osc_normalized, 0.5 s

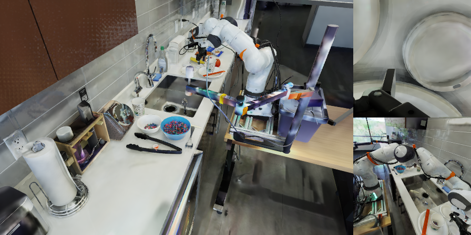R 512 -539 47, -2 2 -100, -22 -98 -1, 88. Camera -17 1316 868, 31 -74 -60, -92 -38 0

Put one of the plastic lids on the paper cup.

[0.001, -0.001, -0.071, -0.002, -0.003, 0.001, -1.00]
